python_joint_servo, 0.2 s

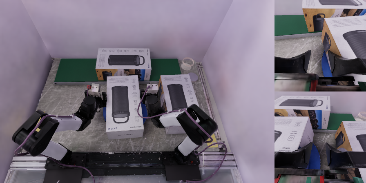R joints 37 91 27 52 32 7, 366 -134 115, 98 8 -17, 8 -100 -1, 53. L joints -33 85 24 45 -20 -10, 351 141 99, 94 -20 -27, -18 -98 8, 67. Camera -184 -18 956, 55 -6 -83, -4 -100 5
right.servo_j([0.653, 1.589, 0.477, 0.901, 0.556, 0.120])
right.gripper.move(0.053)
left.servo_j([-0.568, 1.489, 0.414, 0.779, -0.347, -0.182])
left.gripper.move(0.067)

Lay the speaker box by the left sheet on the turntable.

right.servo_j([0.665, 1.581, 0.455, 1.027, 0.457, 0.129])
right.gripper.move(0.058)
left.servo_j([-0.614, 1.517, 0.437, 0.894, -0.306, -0.200])
left.gripper.move(0.072)
